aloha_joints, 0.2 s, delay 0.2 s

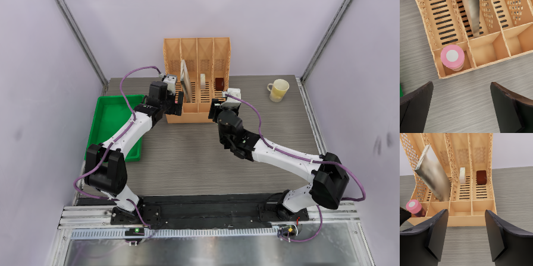R joints 52 83 61 15 51 11, 358 -49 292, 100 2 -8, 2 -99 -10, 52. L joints -20 93 73 -16 -2 -2, 436 155 188, 77 -24 -59, -29 -96 2, 76. Camera -168 37 972, 50 0 -86, -2 -100 -1
[-0.342, 1.624, 1.271, -0.276, -0.034, -0.039, 0.85, 0.911, 1.455, 1.072, 0.259, 0.888, 0.199, 0.59]

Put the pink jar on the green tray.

[-0.293, 1.674, 1.261, -0.212, -0.003, 0.002, 0.83, 0.836, 1.634, 1.035, 0.531, 0.823, 0.119, 0.58]
